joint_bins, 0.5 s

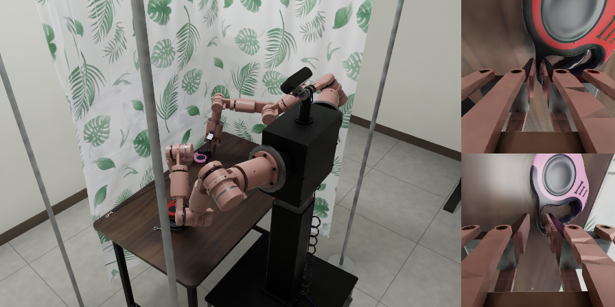R joints -33 110 -92 41 -5 -85 111, 574 -227 60, 17 2 -99, 97 17 17, 21. L joints -115 -98 117 -113 -25 124 -138, 351 225 85, -5 -19 -98, 98 -19 -1, 7. Camera -590 1210 1295, 48 -67 -56, -81 -58 0

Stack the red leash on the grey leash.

131 127 126 111 131 142 130 71 136 128 134 131 134 118 130 0
